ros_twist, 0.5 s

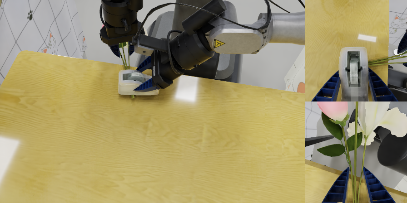R 86 -202 17, -6 -4 -100, -43 90 -1, 29. L 201 -128 53, 19 -70 -69, -97 -26 -1, 49. Camera 640 7 715, -50 -11 -86, -21 98 0

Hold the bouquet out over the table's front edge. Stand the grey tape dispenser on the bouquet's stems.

right_twist: {linear: {x: 0.000, y: -0.001, z: -0.005}, angular: {x: 0.00, y: 0.00, z: 0.00}}
right_gripper: {position: 0.000}
left_twist: {linear: {x: 0.000, y: -0.002, z: -0.017}, angular: {x: 0.00, y: 0.00, z: 0.00}}
left_gripper: {position: 0.007}
